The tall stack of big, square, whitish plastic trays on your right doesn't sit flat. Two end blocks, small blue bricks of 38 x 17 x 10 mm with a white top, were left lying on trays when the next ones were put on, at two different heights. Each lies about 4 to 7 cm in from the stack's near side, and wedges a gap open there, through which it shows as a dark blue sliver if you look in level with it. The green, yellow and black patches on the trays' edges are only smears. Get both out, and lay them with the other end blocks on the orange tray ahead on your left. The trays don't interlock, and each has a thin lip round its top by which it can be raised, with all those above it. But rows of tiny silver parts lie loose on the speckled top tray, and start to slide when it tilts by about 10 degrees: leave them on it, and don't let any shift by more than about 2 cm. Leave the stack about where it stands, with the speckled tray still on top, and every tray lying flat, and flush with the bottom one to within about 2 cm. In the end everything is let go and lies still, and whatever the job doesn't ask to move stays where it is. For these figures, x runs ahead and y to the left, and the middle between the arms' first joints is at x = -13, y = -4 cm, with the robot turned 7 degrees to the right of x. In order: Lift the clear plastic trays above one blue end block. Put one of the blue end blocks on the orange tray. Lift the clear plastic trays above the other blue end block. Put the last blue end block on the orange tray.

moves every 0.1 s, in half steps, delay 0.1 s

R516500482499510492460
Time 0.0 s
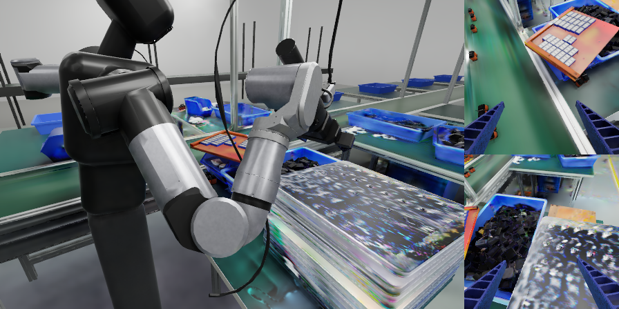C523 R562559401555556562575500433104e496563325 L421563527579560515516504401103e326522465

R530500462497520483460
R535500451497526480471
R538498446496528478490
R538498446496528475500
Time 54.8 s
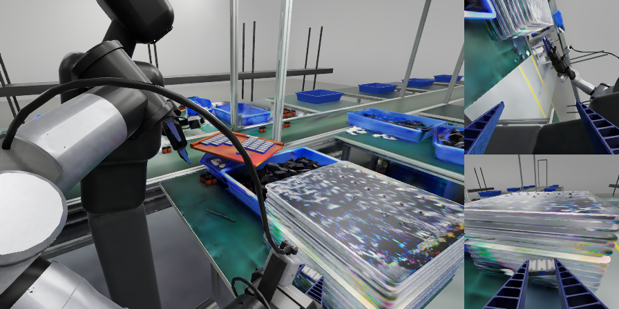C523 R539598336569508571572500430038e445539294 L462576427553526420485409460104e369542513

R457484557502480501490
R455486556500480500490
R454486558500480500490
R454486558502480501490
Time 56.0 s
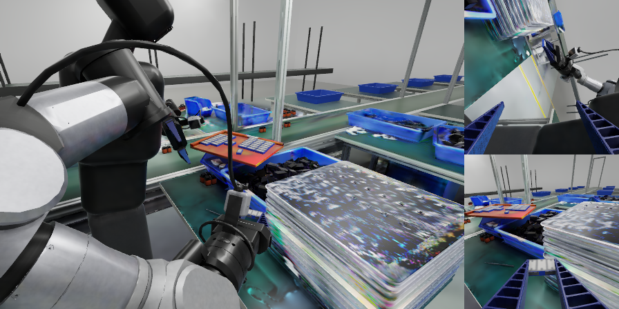C523 R513589371534507594594500466038e448529291 L462576427553526420485409460104e369542513

R465488563499484502490
R469488564499484502490
R473490569499486502490
R474490567502486501490
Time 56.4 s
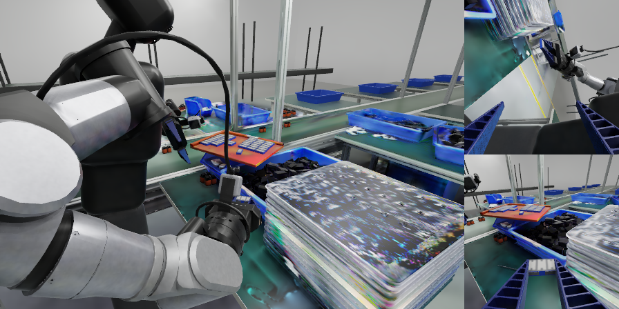C523 R507587384523509597597500476038e452528291 L462576427553526420485409460104e369542513

R480492569502488501490
R485494573499492502490
R485492573497492500490
R490494572499494502490e543518506
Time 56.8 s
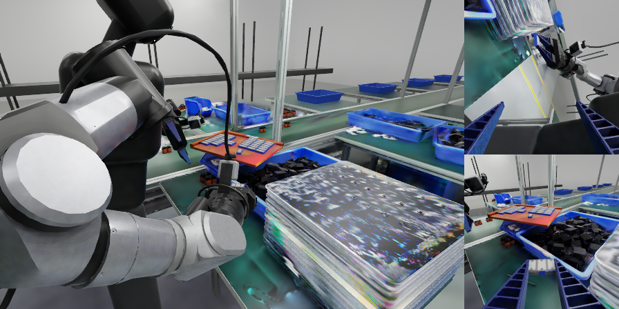C523 R504586398517510598599500483038e458531291 L462576427553526420485409460104e369542513

R498496572499496502490
R498496572496496502490
R503498571
R507500573499500502490
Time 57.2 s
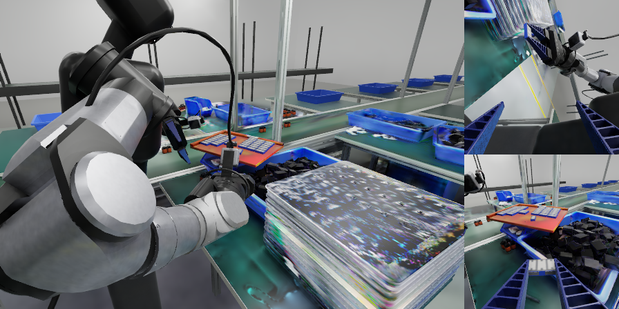C523 R504585412514512598599500485038e466537294 L462576427553526420485409460104e369542513

R509500570497500500490
R509498570497500500490
R513502571496502502490
R513502568
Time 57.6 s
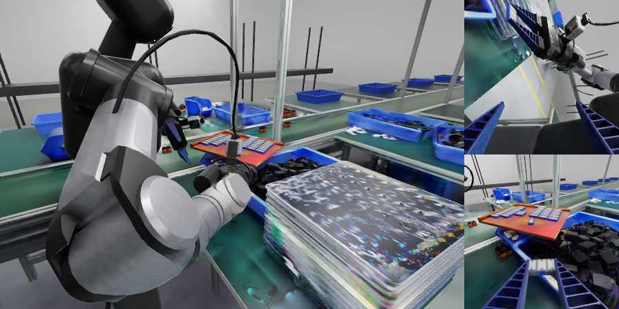C523 R507586426516515598599500484038e476546299 L462576427553526420485409460104e369542513

R513500568499502502490
R514506569496504502490
R513504568496504502490
R514504569496502502490
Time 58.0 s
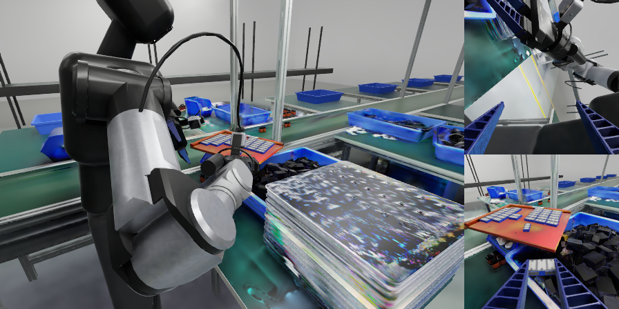C523 R510587440518517597598500482038e485555309 L462576427553526420485409460104e369542513

R516504570496502502490
R516504568496504502490
R514508566
R514512569497502500490
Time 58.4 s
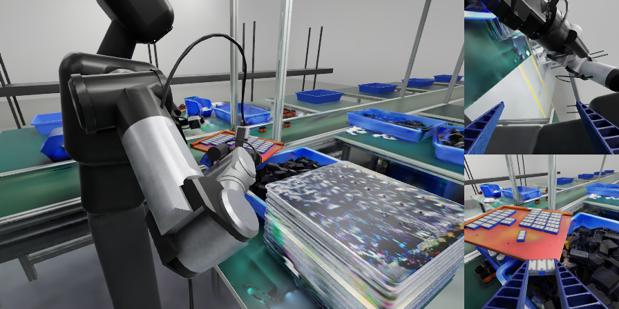C523 R514587455520520596598500479038e493562321 L462576427553526420485409460104e369542513

R515514565494502501490
R513518558
R510524549
R508526537
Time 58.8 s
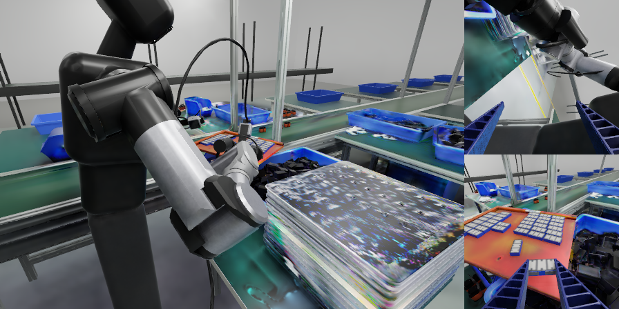C523 R517590467521522595598500478038e498567334 L462576427553526420485409460104e369542513

R505520531
R504516525
R503514520
R504512515
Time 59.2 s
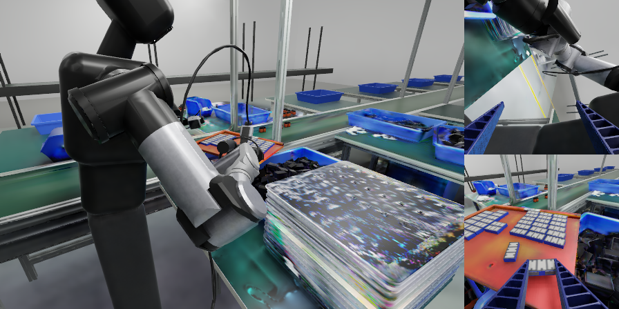C523 R519594473521522595598500478038e498570340 L462576427553526420485409460104e369542513

R502512511e492512514
R500510510e492510511
R501508508
R503508510
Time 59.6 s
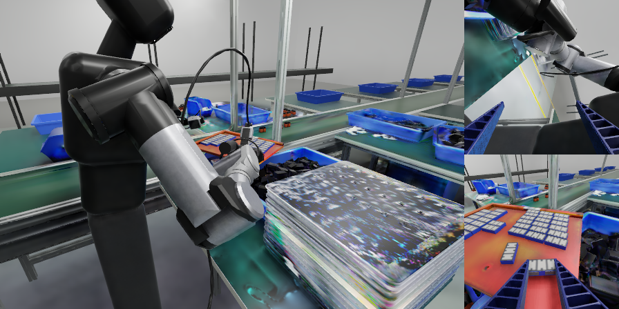C523 R519596476521522595598500478038e497572343 L462576427553526420485409460104e369542513

R500506510
R500506507
R498504503
hold
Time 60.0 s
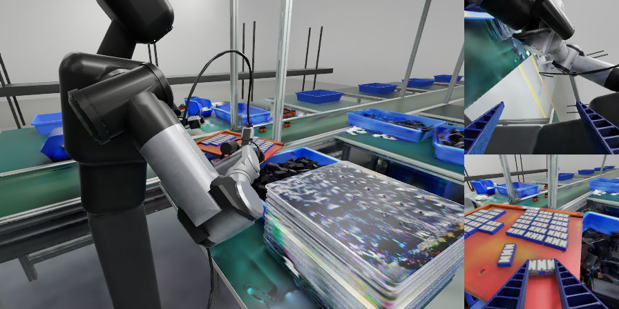C523 R520597477521522595598500478038e497572344 L462576427553526420485409460104e369542513

R497502500498500499515
R497502500498502499515
R497502500500500500510
hold
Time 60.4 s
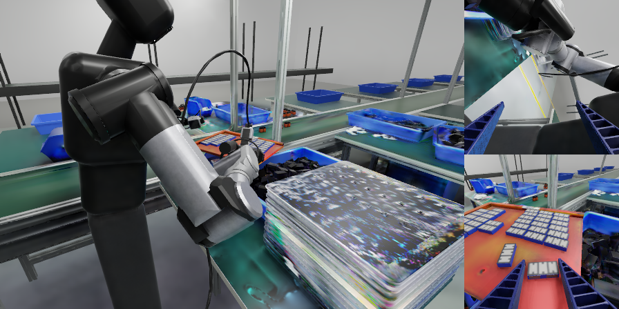C523 R519597478522522595597500478050e497573345 L462576427553526420485409460104e369542513

hold
hold
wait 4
R497480490
R496462482
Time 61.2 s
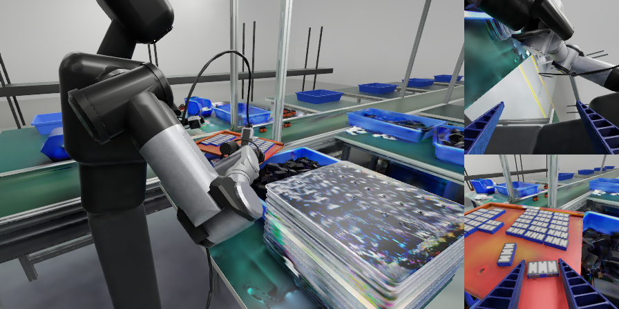C523 R519597477522522595598500478050e497572344 L462576427553526420485409460104e369542513

R495440469
R493426458
R490420456
R490422456
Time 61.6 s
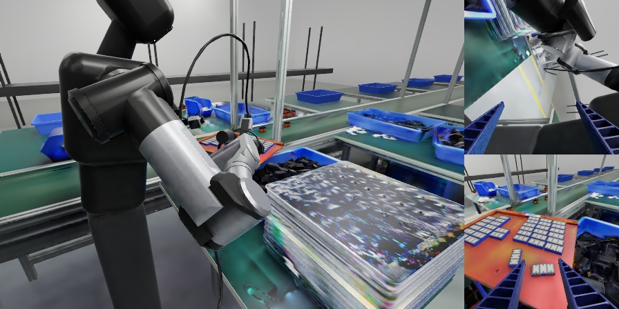C523 R518585470522523595598500478050e500567338 L462576427553526420485409460104e369542513

R492438467
R496454478
R499478487
R502492497
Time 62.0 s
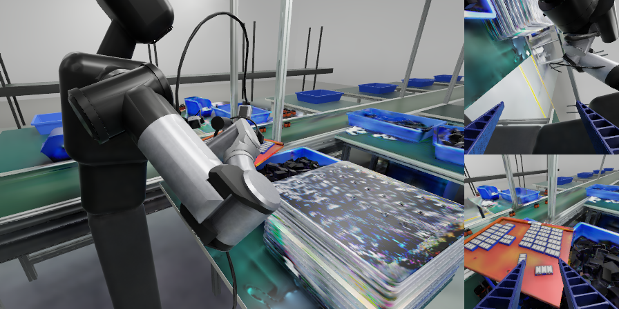C523 R516574464521522595598500478050e503561332 L462576427553526420485409460104e369542513

R503500500
hold
hold
hold
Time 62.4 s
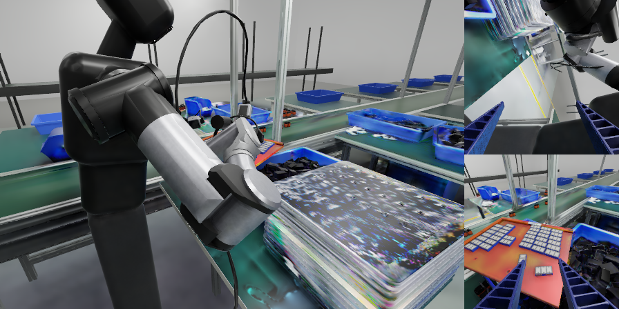C523 R516573464521522595598500478050e503561332 L462576427553526420485409460104e369542513

hold
hold
hold
hold
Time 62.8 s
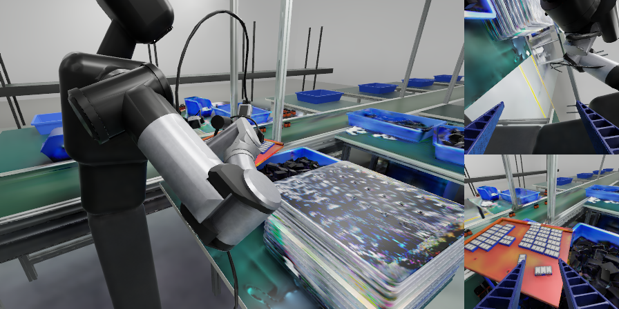C523 R516573464522522595598500478050e503561332 L462576427553526420485409460104e369542513

hold
hold
hold
hold
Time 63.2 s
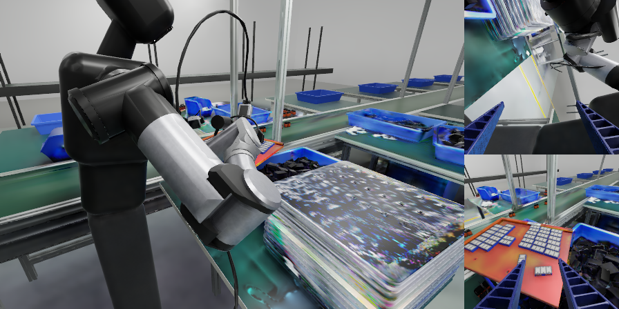C523 R516573464522522595598500478050e503561332 L462576427553526420485409460104e369542513

done
